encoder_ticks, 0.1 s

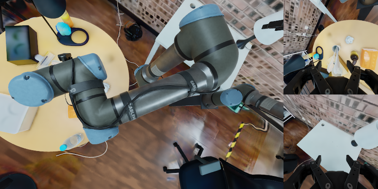R joints -73 -53 -112 -78 83 15, 371 -335 423, 48 0 -88, 0 -100 0, 88. L joints 21 -73 -108 -94 63 196, 112 686 327, 44 6 -90, -89 -9 -44, 87. Camera -64 464 880, 12 -16 -98, -1 -99 16
1223,1440,776,1159,2991,2219,88,2286,1219,820,977,2767,4273,87

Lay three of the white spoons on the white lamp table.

1223,1440,776,1159,2991,2219,88,2317,1127,872,1003,2761,4452,87
